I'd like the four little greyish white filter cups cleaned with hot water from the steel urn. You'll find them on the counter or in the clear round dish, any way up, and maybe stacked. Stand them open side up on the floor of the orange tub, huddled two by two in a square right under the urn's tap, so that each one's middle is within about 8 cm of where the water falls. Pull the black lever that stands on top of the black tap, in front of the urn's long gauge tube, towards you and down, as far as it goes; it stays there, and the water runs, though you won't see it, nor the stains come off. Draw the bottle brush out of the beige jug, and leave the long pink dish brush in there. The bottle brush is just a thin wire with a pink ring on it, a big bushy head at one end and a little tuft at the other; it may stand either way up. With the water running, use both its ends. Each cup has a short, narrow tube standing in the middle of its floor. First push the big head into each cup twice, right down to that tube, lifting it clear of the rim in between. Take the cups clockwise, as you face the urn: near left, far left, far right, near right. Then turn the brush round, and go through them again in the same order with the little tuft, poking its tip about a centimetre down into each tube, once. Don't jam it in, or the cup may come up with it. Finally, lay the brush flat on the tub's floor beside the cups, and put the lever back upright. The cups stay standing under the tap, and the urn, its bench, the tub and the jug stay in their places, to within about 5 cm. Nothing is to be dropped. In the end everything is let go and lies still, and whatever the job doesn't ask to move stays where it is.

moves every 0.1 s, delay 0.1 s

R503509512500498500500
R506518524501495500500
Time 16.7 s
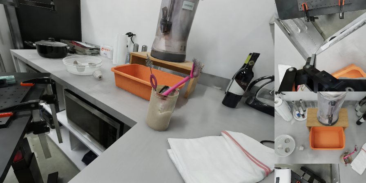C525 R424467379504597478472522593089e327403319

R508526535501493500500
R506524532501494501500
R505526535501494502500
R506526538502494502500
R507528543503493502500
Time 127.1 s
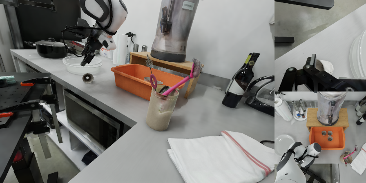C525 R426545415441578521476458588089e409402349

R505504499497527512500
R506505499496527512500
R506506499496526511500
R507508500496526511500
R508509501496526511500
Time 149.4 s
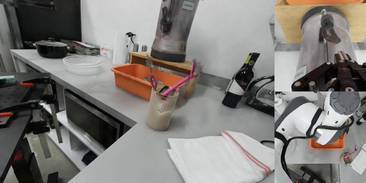C525 R525460430530587539421500561001e401398348

hold
R508502508
R513504515
R515512516
R517519518
R516522511
R513522505
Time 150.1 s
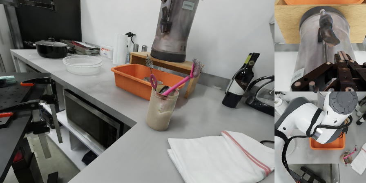C525 R525463431530587539421499561001e402398348

R508516496
R502510489
R498506483
R494504479
R491505477
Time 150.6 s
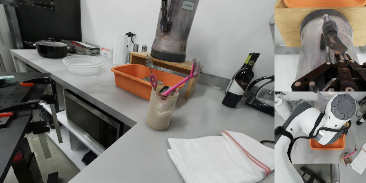C525 R526468429530587539421499561001e403399348

R488507478
R491506484
R492508487
R494509490
R495509491
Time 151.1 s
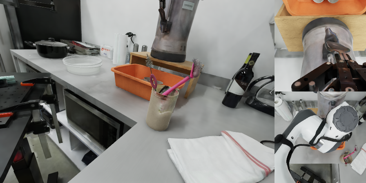C525 R523471422530587539421499561001e399397346

R497507493
R498506494
R499505495
R499505495
R498506495
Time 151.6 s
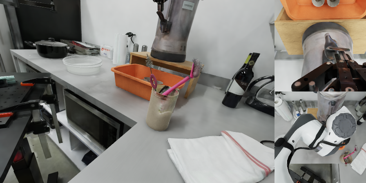C525 R521474420529587539421499561001e397396345

R498506495
R499503496
R499502497
R500502497
R500503498
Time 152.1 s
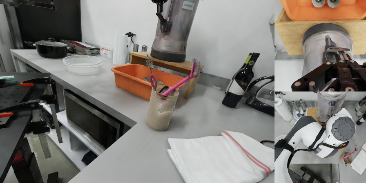C525 R520475419530587540421500561001e396396345

R500503498
R500503498
R500503498
R500503498
R500503498
R500503498
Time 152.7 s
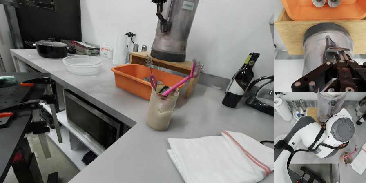C525 R521475419531586540421500561001e396396344

R500503498
R503489501
R505475503
R498470493
R490466485
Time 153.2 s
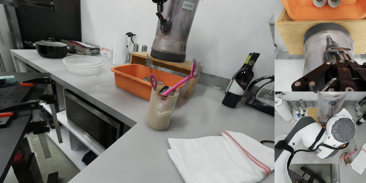C525 R521474418531586540421500561001e395395344

R481474475
R473483468
R467493464499501501500
R472496474
R471499480500507503540
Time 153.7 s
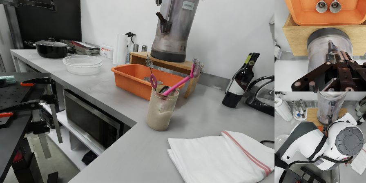C525 R515469408531587538421501562001e387392340

R471501486500514504540
R475503495499521505540
R481503501498525505527
R485502508497526504515
R489501511497527504500
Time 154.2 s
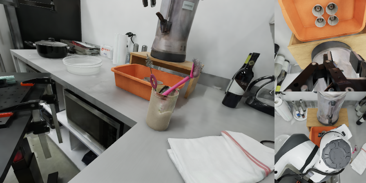C525 R505473402531589532432497573038e379391338

R493501509497527503500
R495501507498528502500
R496502502498528500500
R496503499498528499500
R497504495499528496500
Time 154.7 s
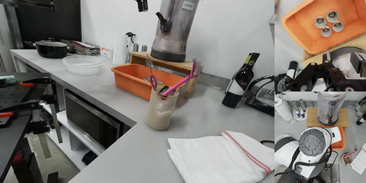C525 R500479405533593516463497593041e377391339

R498504492499528494500
R499505487499527491500
R500505484499527490500
R500504482500526488500
R501504481500526487500
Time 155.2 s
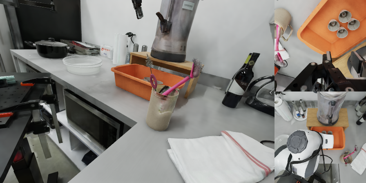C525 R497486400540592501496501600041e375391341

R501503481500526486500
R501503482500526486500
R502502483500526486500
R503502483500525486500
R504502481500525486500
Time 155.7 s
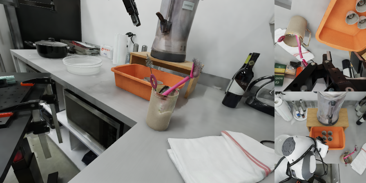C525 R495494391549586484528502596041e373391342

R504502480499526486500
R507506475500526485500
R509510473500525484500
R511506482501517488500
R514510481502514489500
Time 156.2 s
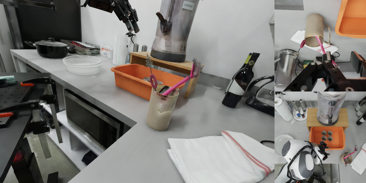C525 R493500379553578466556498583041e374391344

R518511479503512489500
R520514474503513487500
R518510483503509490500
R519512484504508490500
R521512482504506489500
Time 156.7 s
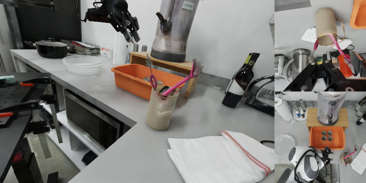C525 R494508367554573459567492574041e378391343

R523515476504506488500
R521511483504505490500
R522513482505504491500
R524514482505504490500
R525515478506504489500
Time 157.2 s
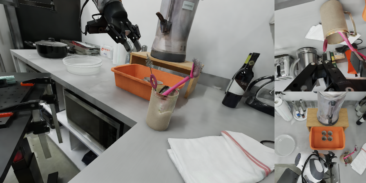C525 R497515356558569456571485569041e385392341

R522513483505503491500
R522512486505503492500
R522509490505502492500
R522506492504502491500
R522504493504502492500
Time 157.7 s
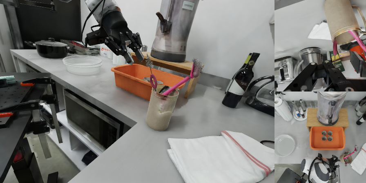C525 R499522347560566455572479566041e391393338

R521502495503502492500
R521500496503502492500
R522499498502501492500
R522498498502501493500
R522498498502501493500
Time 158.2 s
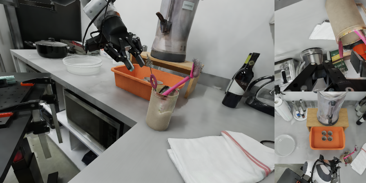C525 R500526343561565455573475564041e395394336

R522498497502501493500
R522497499502501493500
R521495502502501493500
R521494504502501494500
R521493506501500494500
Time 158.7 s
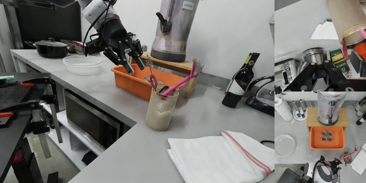C525 R500527340561565455573474563041e396395335

R521492506501500494500
R521492506501500494500
R519494507502500495500
R515497507501500496500
R509499506
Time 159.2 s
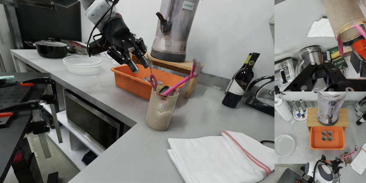C525 R503526340564563455572471563041e397395335

R503501504
R499500502
R498499500
R498497499
R498497499
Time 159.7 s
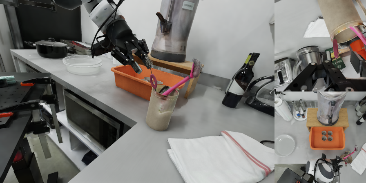C525 R506526342565562456571471564041e400396334

R498497499
R498497498
R498498498
R498498498
R498498498
R498498498
R498498497
R498498497
R498498498
R497499499
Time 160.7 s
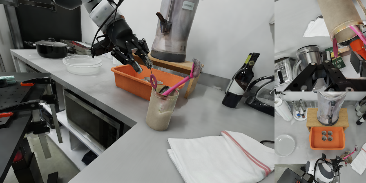C525 R506526342565561455571471563041e400396334

R497500500
R498500500
hold
hold
hold
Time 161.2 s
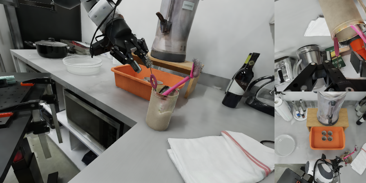C525 R505525342565561455571471564041e399396334

hold
R508508496
R513513492
R517518490
R516519492503502500500
R518522495504502501500
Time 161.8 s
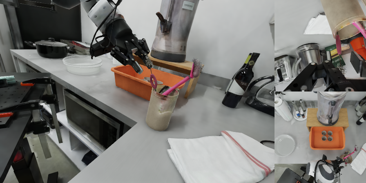C525 R506526339566560455571471565041e400396332

R520521498504502500500
R521518500503502500500
R520517501503502500500
R518516501503502500500
R517515501503501500500
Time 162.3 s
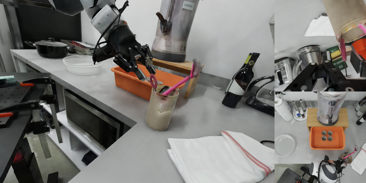C525 R509530336565561455571471564041e405399327

R517515500
R516515499
R514513499
R512512500502502500500
R510511500
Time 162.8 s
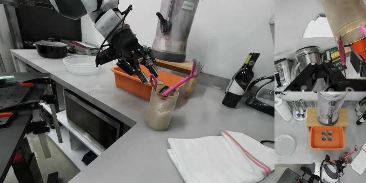C525 R512532336566561456571471564041e408400324

R509510500e514510488
R509509501
R509509501
R508509502502501501460
R506508503502501501460
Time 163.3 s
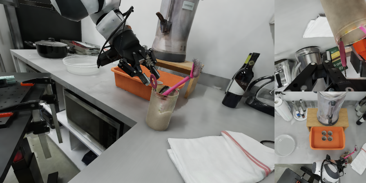C525 R513532335565561455571470563041e410402323

R503505502501500501460
R501502501500500500476
R499500500499499500488
R497499500499499500488
R497499499499499501491
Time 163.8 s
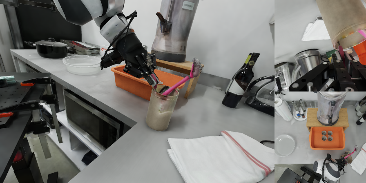C525 R515534336565562456572469562009e413404321

R497499499499500501491
R497499499499500501491
R497499499
R497499499
R497499499
R497499499
R497499499
R497499499
R497499499
R497499499
R497498500
R498498500
R498498500
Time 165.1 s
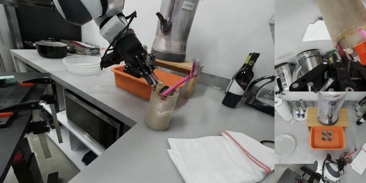C525 R514535336564562455573469561009e413404321

R499498499
hold
hold
hold
hold
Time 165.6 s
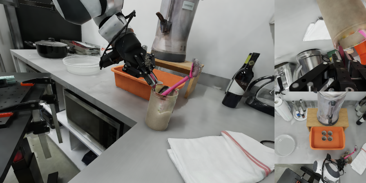C525 R514534336564562455573469561009e412403321

hold
R509491500499498507491
R517483500499498515491
R526475502499496521491
R534469503499494524491
R537469503499493524491
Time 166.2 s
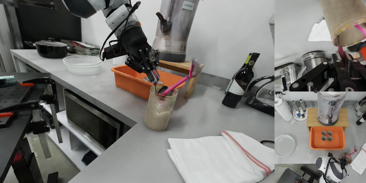C525 R515530335553571454579478558009e410402322

R537471503500493525491
R531469504500493520491
R525466502499494516491
R517460501499494510491
R511453500499494507491
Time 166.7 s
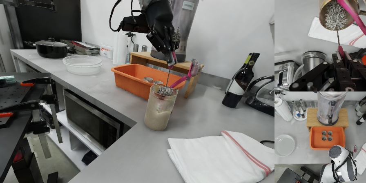C525 R524516336537582456581495558009e408401322

R508445497498494505491
R505439495496495504491
R504436497495494503491
R503436499495493502491
R500450512496489501491
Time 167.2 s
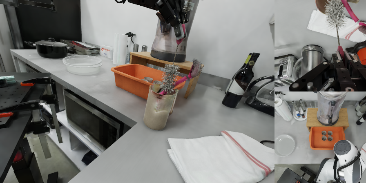C525 R526497338535584458580496559009e400396328

R496463523496485500491
R495476530496482499491
R493487535497480499491
R492493536496479498491
R492495538496478498491
